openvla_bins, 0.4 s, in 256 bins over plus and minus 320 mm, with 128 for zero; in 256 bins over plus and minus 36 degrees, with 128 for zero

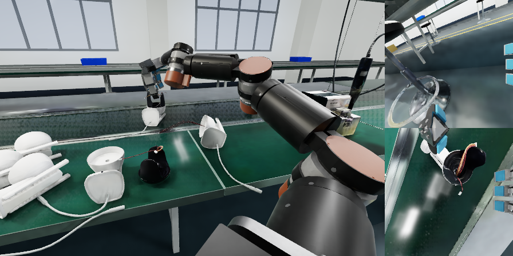R -164 -164 849, 27 88 39, 6 39 -92, 117, tips -101 -41 148, -149 -181 138, -119 -197 137, -91 -215 134. L -591 771 184, -88 22 43, 35 -32 88, 144, tips -105 36 147, -157 204 127, -127 221 126, -95 235 127. Base. Head -51 25. Camera 335, 1 -91 -41

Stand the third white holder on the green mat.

128 135 131 128 128 128 213 128 128 128 128 128 128 128 128 128 128 128 128 128 128 128 128 128 128 253 128 128 128 128 128 128 128 128 128 128 128 128 128 128 128 128 128
